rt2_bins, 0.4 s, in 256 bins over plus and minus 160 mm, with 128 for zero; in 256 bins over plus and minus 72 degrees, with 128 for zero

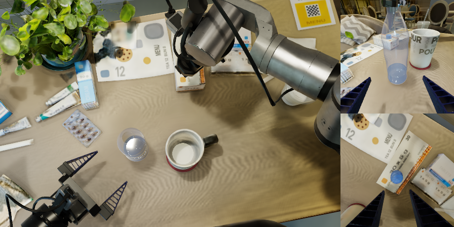R 493 -115 121, 18 11 -98, 50 -87 0, 52. L 276 138 94, 57 -81 -17, -82 -58 0, 103. Camera 181 6 1040, 21 -4 -98, -18 -98 0

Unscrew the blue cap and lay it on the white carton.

0 124 126 149 128 128 128 127 128 128 128 128 128 128 0
